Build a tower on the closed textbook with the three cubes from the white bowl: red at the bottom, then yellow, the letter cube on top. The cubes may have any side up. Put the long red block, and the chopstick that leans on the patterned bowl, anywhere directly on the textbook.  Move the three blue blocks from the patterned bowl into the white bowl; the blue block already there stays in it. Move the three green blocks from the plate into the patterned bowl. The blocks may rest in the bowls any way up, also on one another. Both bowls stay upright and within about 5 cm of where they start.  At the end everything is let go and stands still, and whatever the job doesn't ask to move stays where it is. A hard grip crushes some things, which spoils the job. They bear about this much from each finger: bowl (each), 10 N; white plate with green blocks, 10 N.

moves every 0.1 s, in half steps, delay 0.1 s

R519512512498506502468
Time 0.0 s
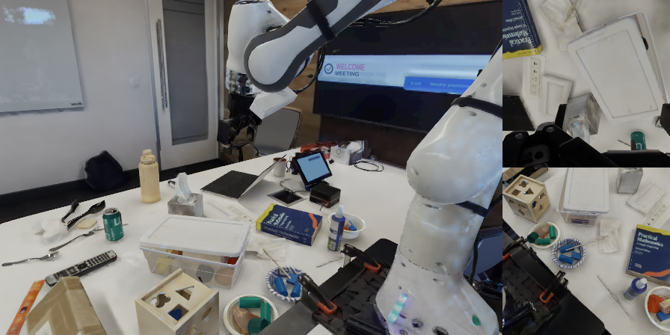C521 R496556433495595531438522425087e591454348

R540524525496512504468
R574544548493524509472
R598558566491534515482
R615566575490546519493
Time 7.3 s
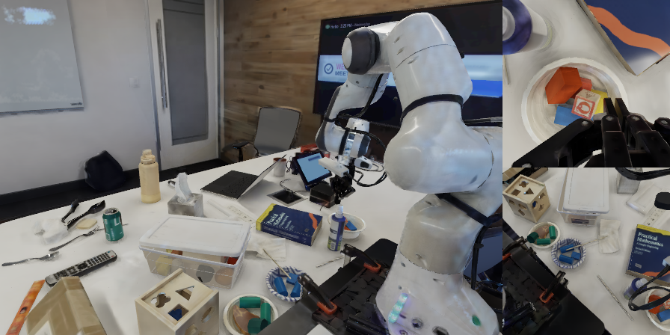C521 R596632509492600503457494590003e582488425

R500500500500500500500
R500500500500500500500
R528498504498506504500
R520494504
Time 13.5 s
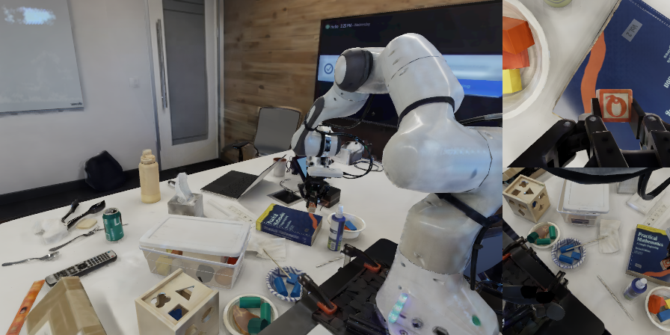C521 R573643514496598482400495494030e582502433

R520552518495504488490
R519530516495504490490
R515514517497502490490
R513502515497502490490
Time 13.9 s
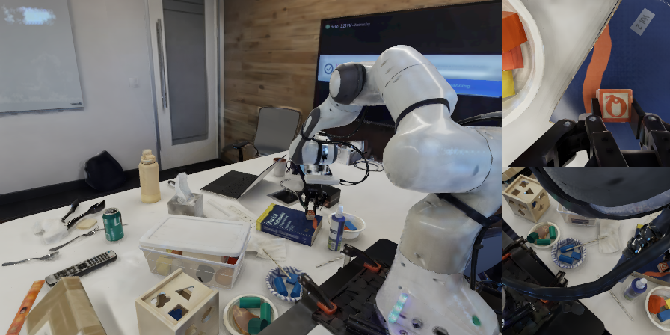C521 R574651514498598480400497495030e581509436

R513498513497502492490
R513496509495502492490
R513498507495502490490
R511500507497502492490
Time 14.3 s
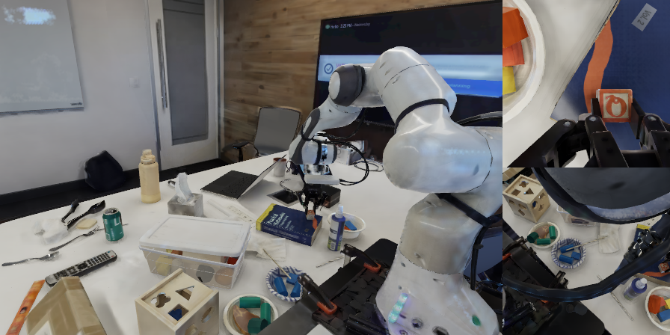C521 R574651515499598480400498495030e581510436

R506502505498502494490
hold
hold
hold
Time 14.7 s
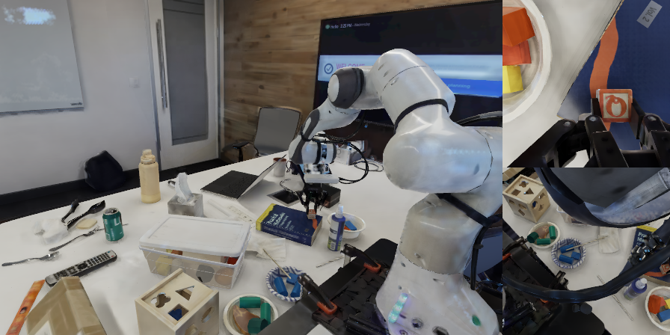C521 R575651516501598479400500497030e580512437

hold
hold
hold
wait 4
R500496498500500500514
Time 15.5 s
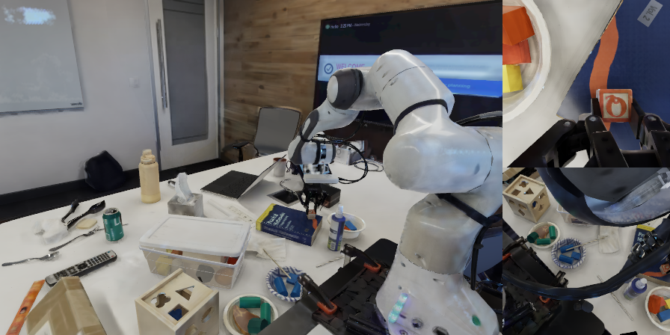C521 R575651516502598479400501496030e580512437

R500496498500500500513
R500476502500500500513
R500456506500500500506
R524432498498516498500
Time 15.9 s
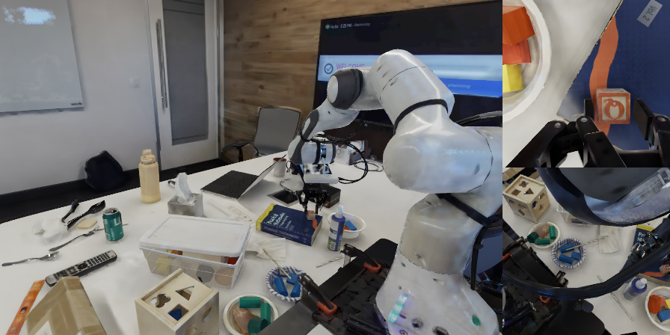C521 R575650517502598479400501496043e580512437

R545416488496532494500
R562430475491562489500
R565450460487588485500
R558474451484604479500
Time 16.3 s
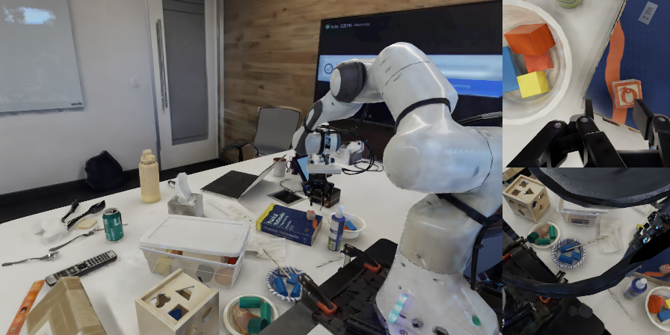C521 R582640517503597476401507515042e581507435

R552490452484610475500
R546498452484612471500
R543500456481612469500
R545508456481610465516
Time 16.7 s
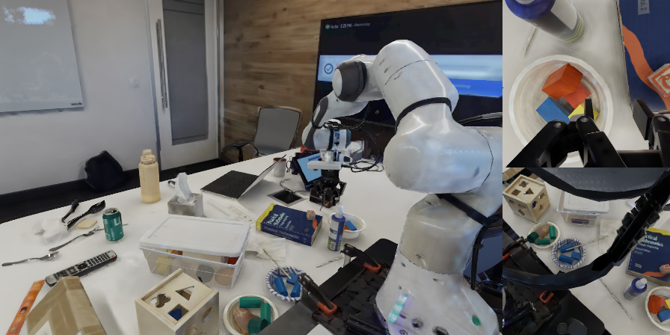C521 R593637511500594467426523563042e582506435

R551516458481610463516
R541532464486582471513
R530544469490556481500
R510540481495532490500
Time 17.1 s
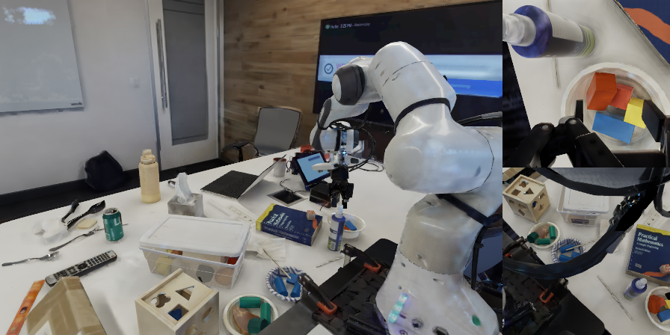C521 R601638503498591459470539587059e582507435

R497528492498518496500
R492516501500510500500
R490510505502506502500
R493508507
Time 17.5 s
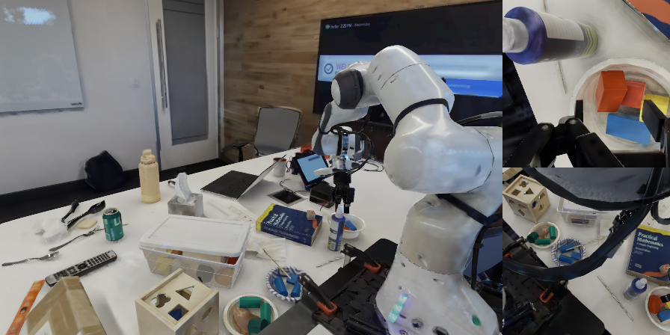C521 R603641501498590457480542588059e582509436

R493508507
R496508504
R498508504
R500506504
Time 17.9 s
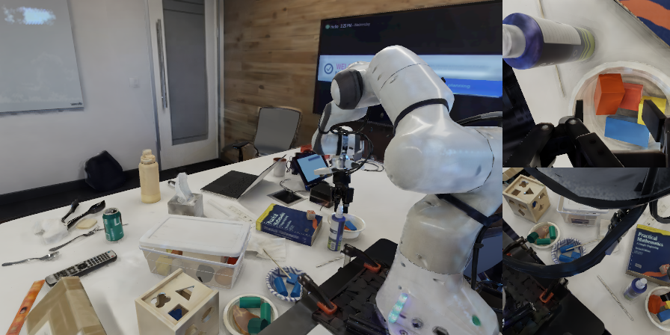C521 R602641501496590457481542589059e582509436

R500506504
R500504502
hold
hold
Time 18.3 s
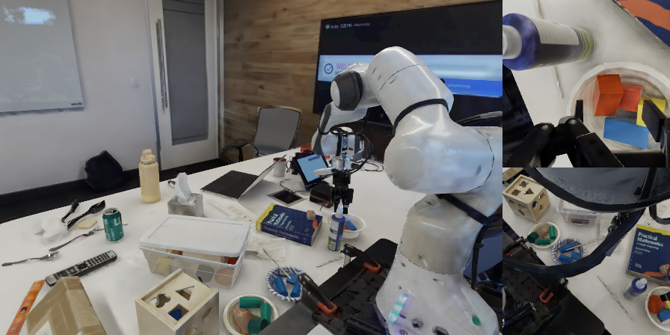C521 R601642502496590457482541589059e582510436

hold
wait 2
R502516496
R501534494498498502500
R501550486
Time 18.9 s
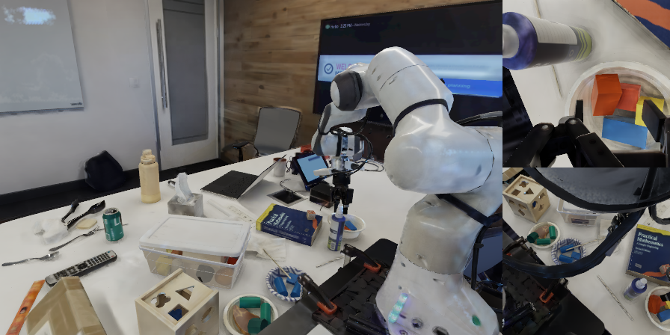C521 R602643502496591458481541589059e582510436

R498562480
R496558480
R494550478
R493530483
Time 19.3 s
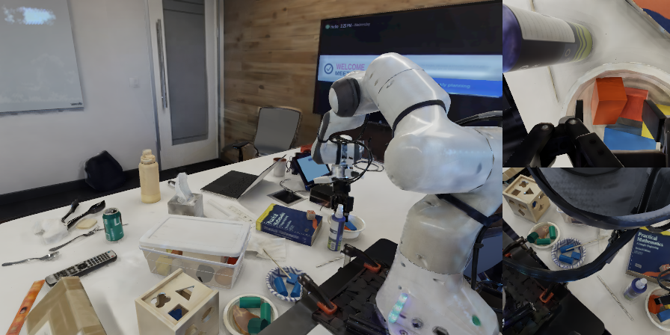C521 R602651499497590457481542589059e582514438

R491512485
R491502489500500504460
R489498491500502504460
R489496491500502504460
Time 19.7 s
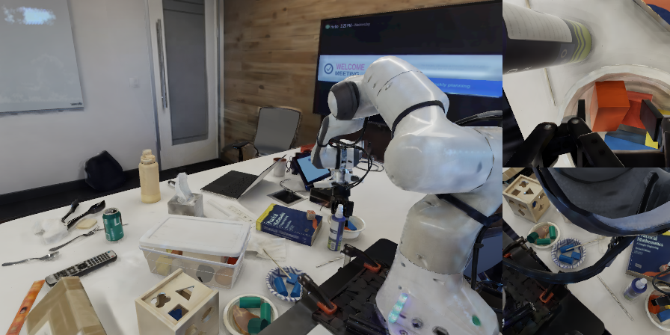C521 R603654498497590457481542589050e581516438

R489496491500502504460
R491496491500500504465
R491496491500500504469
R487478489500500504469
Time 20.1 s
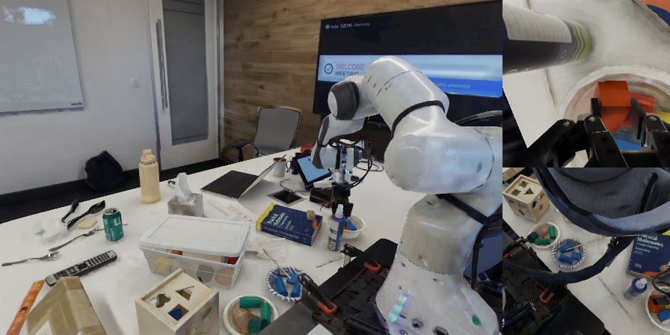C521 R602654498497590457481542589031e581516438

R483460489500502504469
R479422490
R477390490
R471350488502500498490
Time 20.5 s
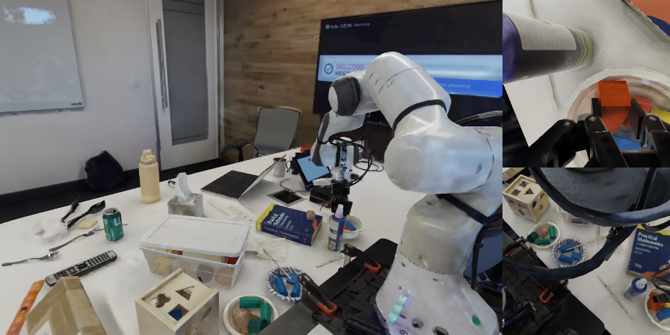C521 R600650498496591458480541589030e581511437

R468324481504498496490
R464312477507494489490
R460310473513494483490
R439336485516492479490
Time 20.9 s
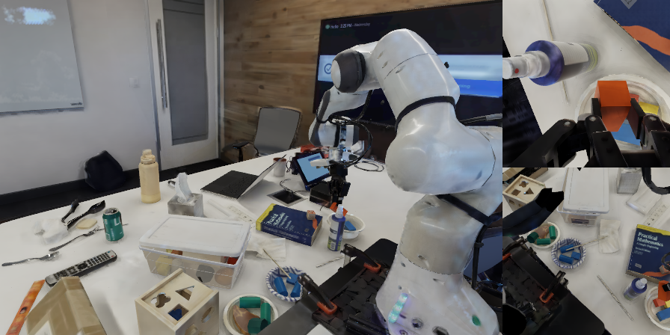C521 R595629500497593463478536591030e578496430

R418362499520492476490
R400420522526492474490
R391468541528490472490
R394516555530490469490
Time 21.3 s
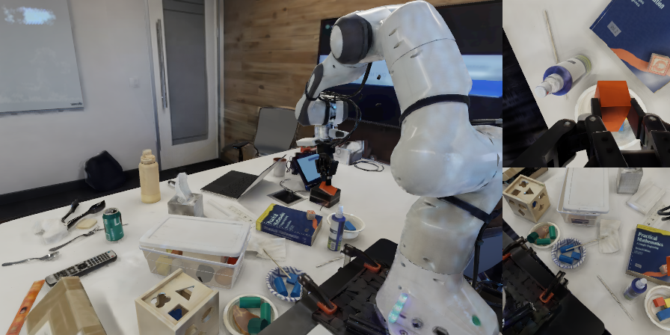C521 R580609503506596474476527593030e571482419

R401548564530490469490
R408568574531490467490
R413580584531490467490
R413588593529490467490
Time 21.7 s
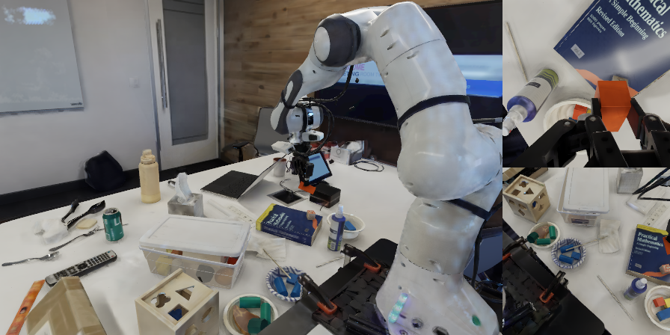C521 R561615510518598490472515595030e561485417

R412592602529490467490
R420596603528492470490
R424602601528492470490
R441598589524494474490
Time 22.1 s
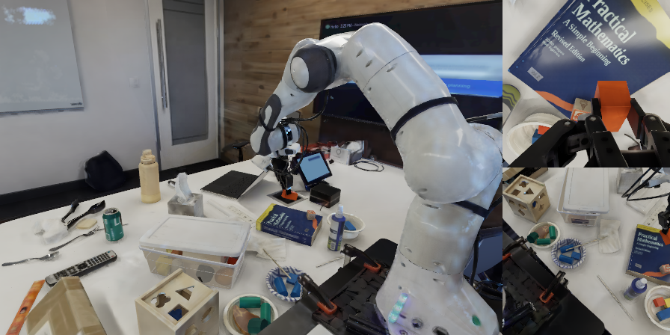C521 R546628519529596503468507595030e549499420

R456592578520494478490
R473578566515496483490
R487566557513498485490
R496550548509500489490
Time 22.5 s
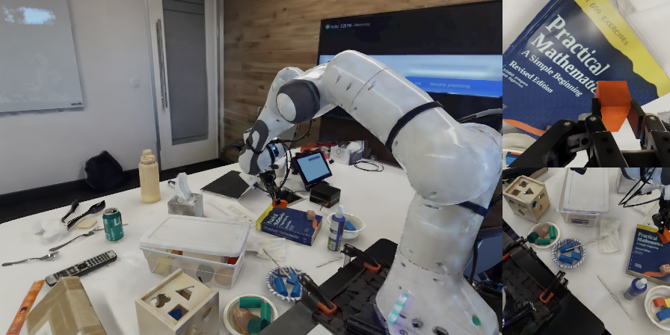C521 R538643525536593510466503594030e542515423

R501540538507500491490
R503522532505500492490
R504510528505500494490
R504502526505500494490
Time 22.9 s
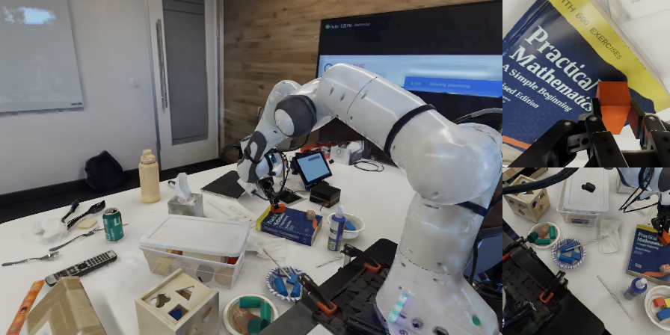C521 R537649527537592512465502594029e542522424

R504500522505502494490
R506500520503502494490
R506500520503502494490
R505500516503500494490
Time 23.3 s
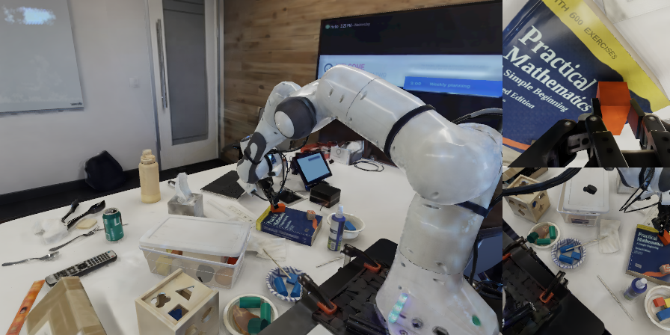C521 R537649529538592513466501594029e542523425

R505498512
R502498506
hold
hold
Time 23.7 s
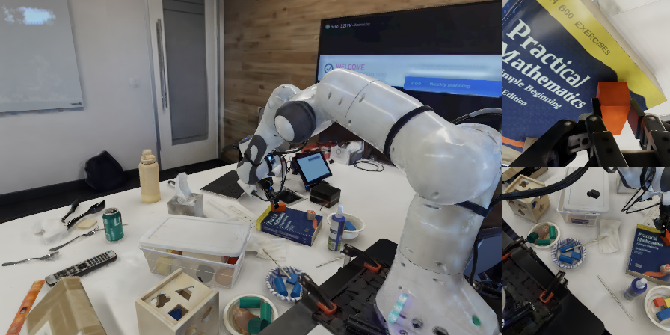C521 R538649531540591515465500594029e542525425

hold
hold
hold
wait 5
R500498496498500500514
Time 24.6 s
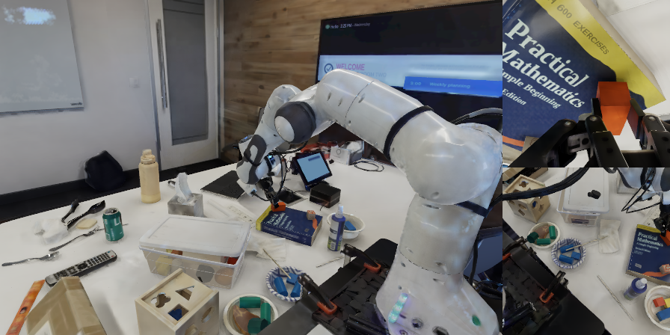C521 R538649531540591514466500594029e542526425

R500498496498500500513
R491478493498500500513
R481460490500500500506
R470438452494492502500
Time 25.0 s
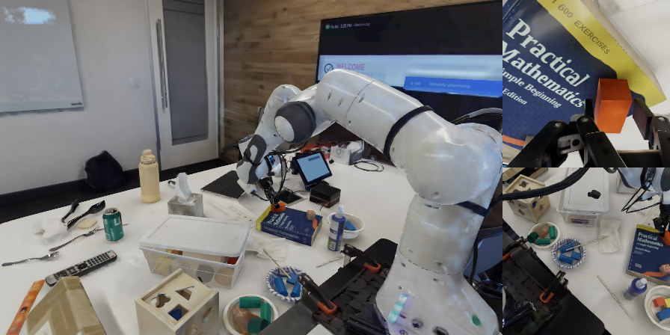C521 R538648531540590514466500594042e541525425

R463422415488484501500
R467434366472462504500
R472448332460444507500
R483468315451424512485
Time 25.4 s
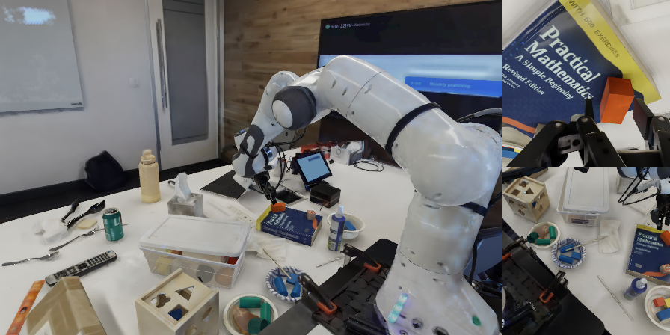C521 R532641523539591513456506590042e540515421

R492478312445412517485
R497484316446404523488
R497484324446400527500
R496480330450398530500
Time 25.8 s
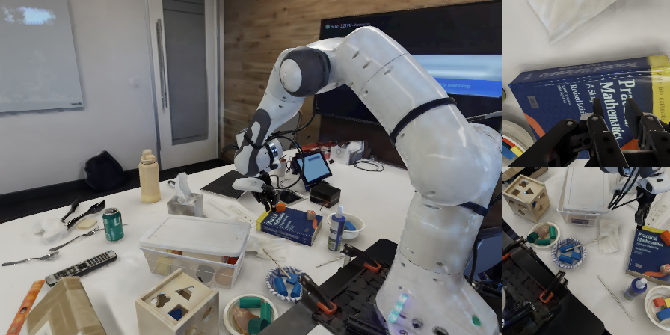C521 R530640498532595502424525560027e544498416

R496478334452396532500
R494478334459398536500
R494480332461400537500
R496486334469410535500
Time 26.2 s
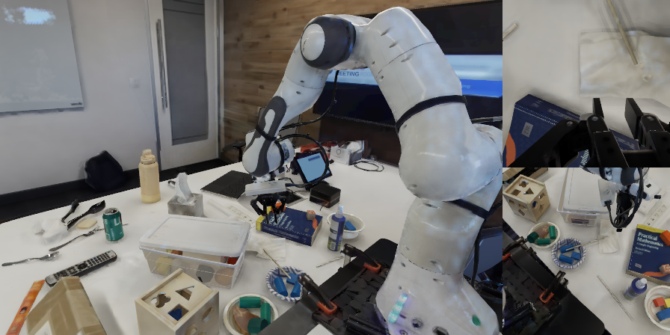C521 R528639475520597489402521507027e554487415

R499492338475420534500
R503506371484444525500
R506518405492464519500
R506514447499480512500
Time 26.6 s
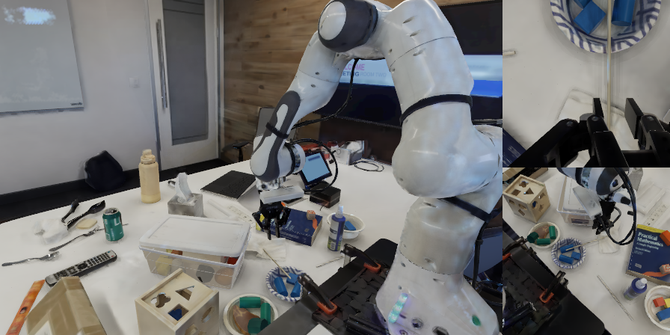C521 R527640453512597480405505469027e561481414

R502508476501490508500
R499500492502494506500
R498496500502496506500
R498496500502498506500
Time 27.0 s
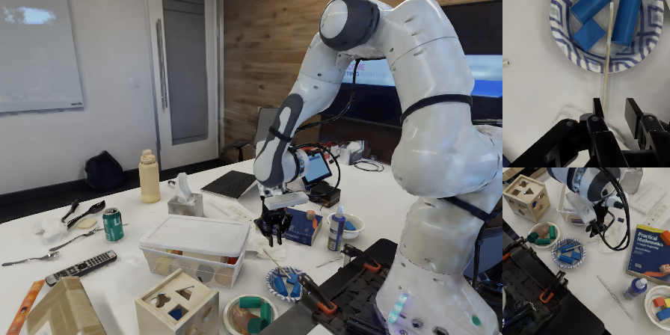C521 R528642448511597480407503464027e562481414

R498496500502498506500
hold
R502496498
R502496498
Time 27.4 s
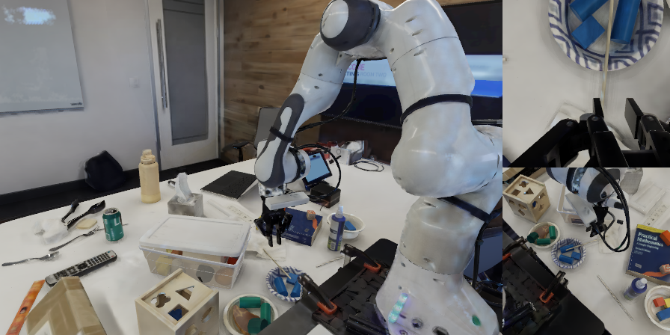C521 R528642448509598481407501463027e563480414

R500496498
hold
hold
hold
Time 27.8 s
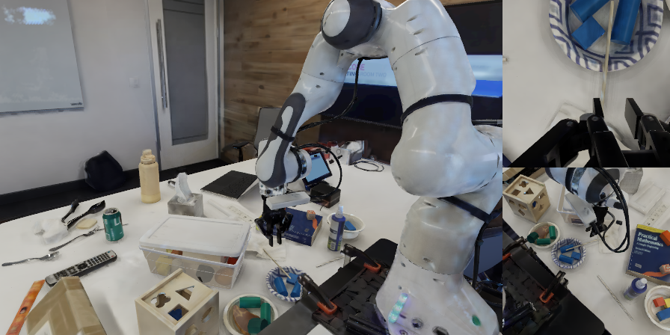C521 R528642448509598481407501462027e563480414

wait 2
R498522502500504500500
R496540504502506500500
R498562502502508500500
R500582498502510498500
R504590496500510498500
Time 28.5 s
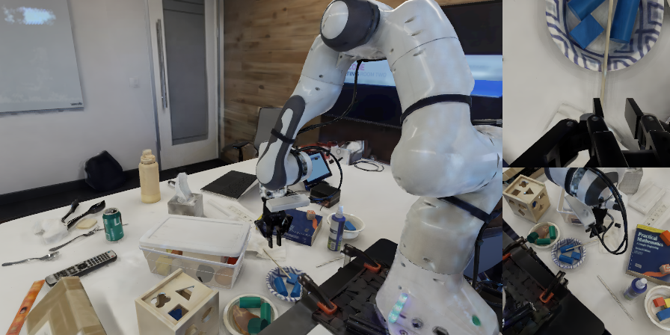C521 R528644448507598481407500463027e562482415

R502594498500506496500
R498584500502504496500
R498574504
R499554506
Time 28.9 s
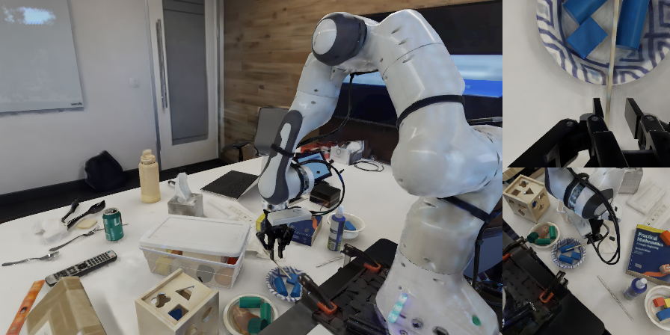C521 R529654445507598480406499465027e560488420

R500538506
R499526510
R499518512
R499518514502502496473
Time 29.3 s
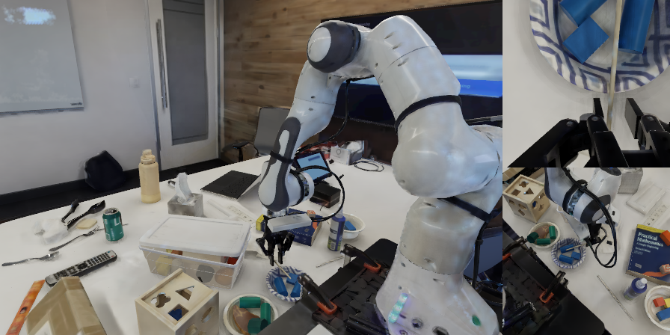C521 R529658444507598480406499466027e558491421

R499518512502502496473
R499518512502502496476
R499518512502502496487
R499518510
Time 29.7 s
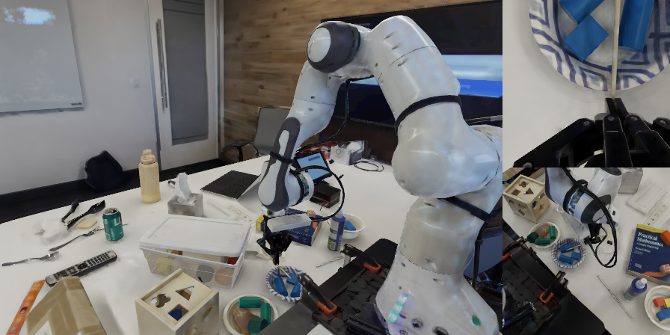C521 R529658444507598481406500466003e558492421

R500514506
R500492502
R502472498
R506432505
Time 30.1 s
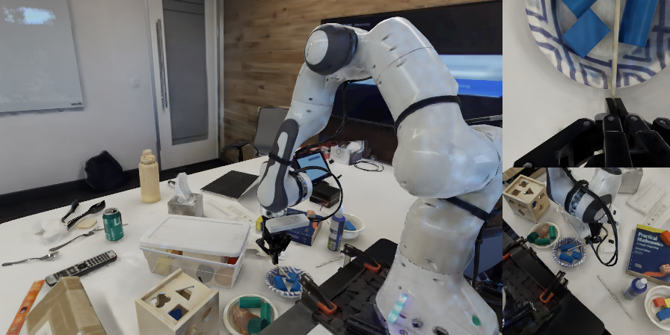C521 R529659446508598482406501467003e557492421

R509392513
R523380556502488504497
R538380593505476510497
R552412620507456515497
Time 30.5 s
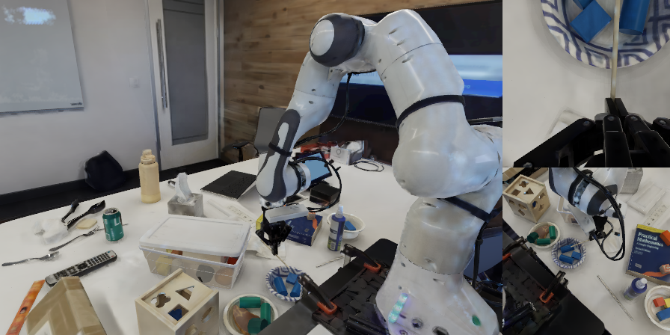C521 R529651452508598484407502465003e560487419

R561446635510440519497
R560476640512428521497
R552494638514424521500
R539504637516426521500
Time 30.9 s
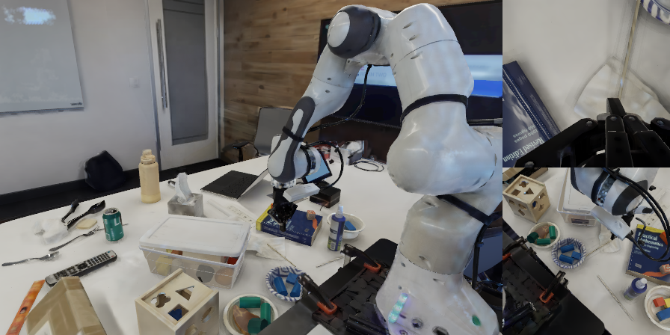C521 R538642473505600492420499440000e571484420

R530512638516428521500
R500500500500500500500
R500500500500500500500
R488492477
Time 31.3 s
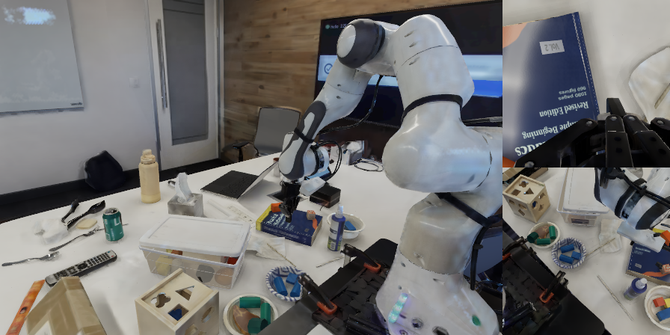C521 R545644488500600498436498423000e578489426

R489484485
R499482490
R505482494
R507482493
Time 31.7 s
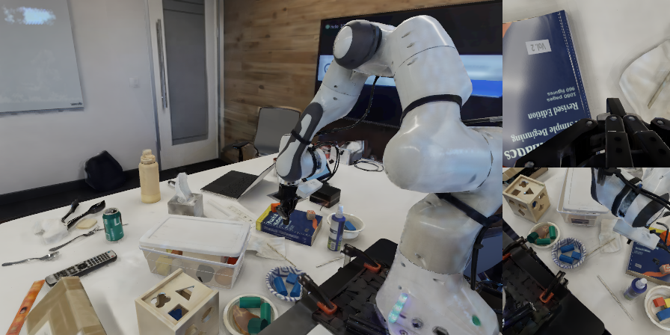C521 R543645486501600497436499423000e577490426

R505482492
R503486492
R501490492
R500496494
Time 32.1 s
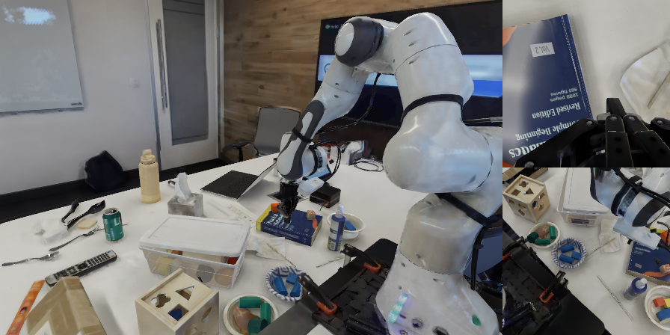C521 R544643486502600498436499423000e577488425

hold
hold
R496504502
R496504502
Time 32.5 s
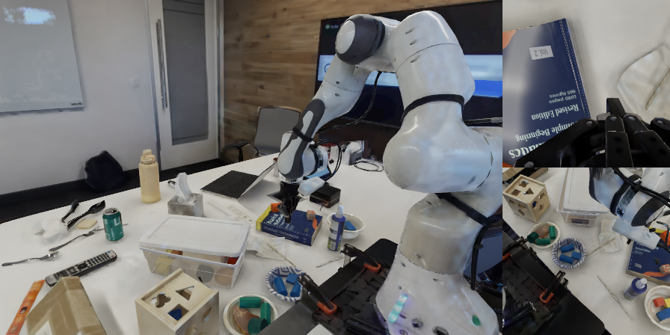C521 R544643485502600498435499424000e577487424

R496504502
R492500479498506500527
R486496453498512500527
R478488407496530496524
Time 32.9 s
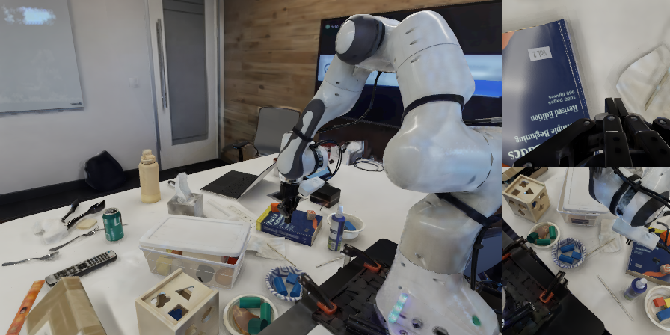C521 R544643484501600497434498424008e576487424

R471480374496546494513
R468476356495552492500
R474474352497554490500
R486490385499540492500
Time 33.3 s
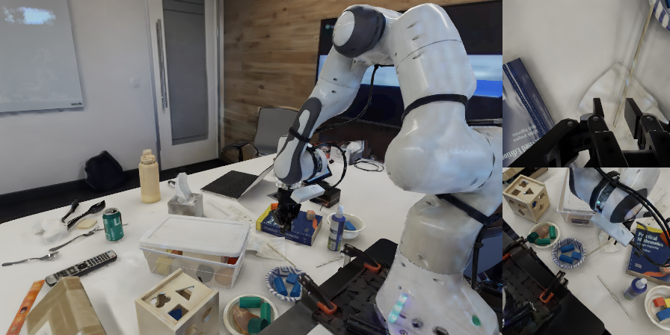C521 R539643467502600492420497439026e572483420

R497508418501526494500
R505510459504514496500
R509508487504510498500
R506504503504506500500
